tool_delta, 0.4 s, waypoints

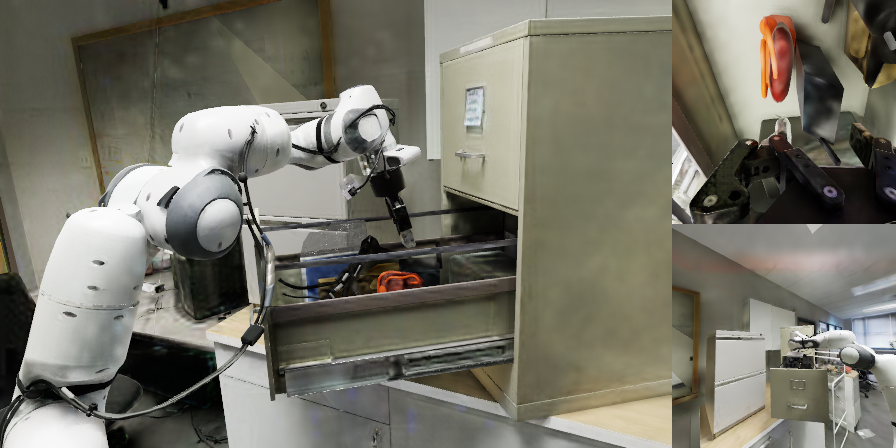R 143 278 978, 29 96 3, -4 -2 100, 61. Camera 634, -1 23 97, 100 6 0

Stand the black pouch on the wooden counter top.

R493516534500494493501
